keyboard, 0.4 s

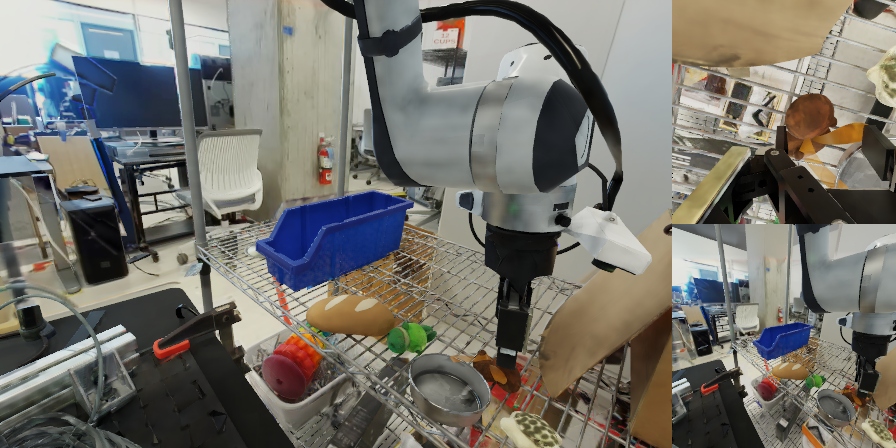R 234 291 344, 9 99 -6, -48 -1 -88, 59. Camera 352, 1 35 94, 100 -4 0

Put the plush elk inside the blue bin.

> d2 f24 s1 e1 x1
